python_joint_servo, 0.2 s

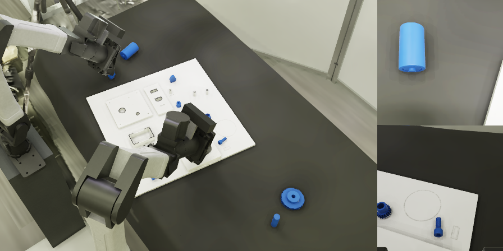R joints 26 97 43 22 19 11, 399 -102 50, 86 7 -50, 9 -100 1, 24. L joints 10 90 47 -8 0 0, 353 313 36, 61 11 -78, 17 -98 0, 9. Camera -62 -598 1098, 37 45 -81, 78 -63 0
right.servo_j([0.462, 1.698, 0.747, 0.390, 0.330, 0.193])
right.gripper.move(0.024)
left.servo_j([0.173, 1.576, 0.820, -0.139, 0.002, 0.002])
left.gripper.move(0.009)

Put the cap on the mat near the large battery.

right.servo_j([0.448, 1.722, 0.789, 0.368, 0.313, 0.191])
left.servo_j([0.174, 1.577, 0.820, -0.139, 0.005, 0.002])
left.gripper.move(0.000)
